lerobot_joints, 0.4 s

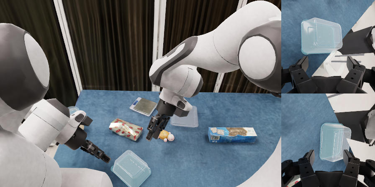R joints 11 11 14 -135 36 121 79, 341 30 130, -48 38 -79, -65 45 62, 55. L joints 2 -17 21 -171 -38 125 43, 237 216 126, -10 -67 -74, -57 -57 59, 73. Camera -201 48 824, 76 4 -65, 5 -100 -1
{"right_j1.pos": 10.8, "right_j2.pos": 11.2, "right_j3.pos": 14.2, "right_j4.pos": -134.7, "right_j5.pos": 36.3, "right_j6.pos": 120.9, "right_j7.pos": 79.4, "right_grip.pos": 65, "left_j1.pos": 2.3, "left_j2.pos": -17.3, "left_j3.pos": 20.6, "left_j4.pos": -171.4, "left_j5.pos": -38.3, "left_j6.pos": 125.2, "left_j7.pos": 43.3, "left_grip.pos": 85}

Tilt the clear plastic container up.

{"right_j1.pos": 11.7, "right_j2.pos": 19.0, "right_j3.pos": 15.1, "right_j4.pos": -129.6, "right_j5.pos": 39.9, "right_j6.pos": 121.7, "right_j7.pos": 82.5, "right_grip.pos": 65, "left_j1.pos": 1.4, "left_j2.pos": -10.1, "left_j3.pos": 23.0, "left_j4.pos": -171.6, "left_j5.pos": -45.6, "left_j6.pos": 126.8, "left_j7.pos": 49.1, "left_grip.pos": 85}
